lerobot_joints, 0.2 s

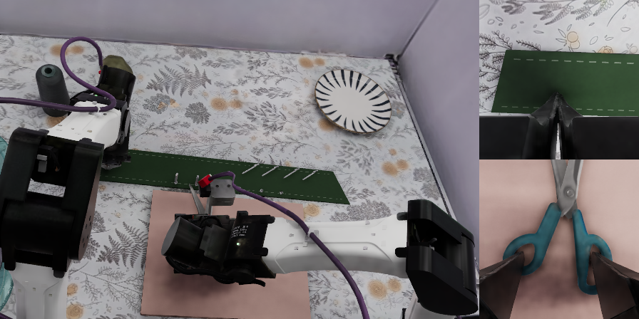R joints 69 112 74 -36 34 65, 208 41 30, 61 -1 -80, 0 -100 1, 77. L joints -14 113 75 -28 -4 -7, 409 215 20, 40 -3 -92, -9 -100 -1, 0. Camera -112 203 858, 52 -25 -82, -13 -97 22
{"right_j1.pos": 68.7, "right_j2.pos": 112.2, "right_j3.pos": 73.9, "right_j4.pos": -36.2, "right_j5.pos": 34.4, "right_j6.pos": 64.5, "right_grip.pos": 85, "left_j1.pos": -13.7, "left_j2.pos": 112.9, "left_j3.pos": 74.8, "left_j4.pos": -28.0, "left_j5.pos": -3.5, "left_j6.pos": -7.2, "left_grip.pos": 0}

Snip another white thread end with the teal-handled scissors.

{"right_j1.pos": 66.5, "right_j2.pos": 113.2, "right_j3.pos": 75.8, "right_j4.pos": -36.0, "right_j5.pos": 34.4, "right_j6.pos": 61.3, "right_grip.pos": 86, "left_j1.pos": -13.6, "left_j2.pos": 114.0, "left_j3.pos": 74.4, "left_j4.pos": -26.5, "left_j5.pos": -3.4, "left_j6.pos": -7.1, "left_grip.pos": 0}
